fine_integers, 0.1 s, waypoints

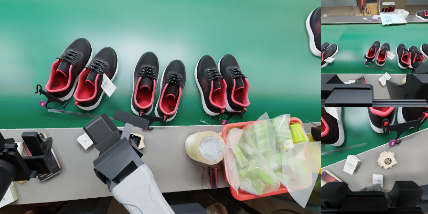R 275 49 95, 5 9 -99, -32 -94 -10, 43. L 338 214 240, 76 2 -65, 0 -100 -2, 74. Camera 339 -8 661, 18 -16 -97, -3 -99 16
27495,4900,9542,-30044,4981,-530,4336,33761,21352,24016,-28365,80,-12962,7359

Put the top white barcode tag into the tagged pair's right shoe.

30492,738,12578,-31013,5048,-3031,3921,33748,21344,23960,-28380,89,-12934,7364
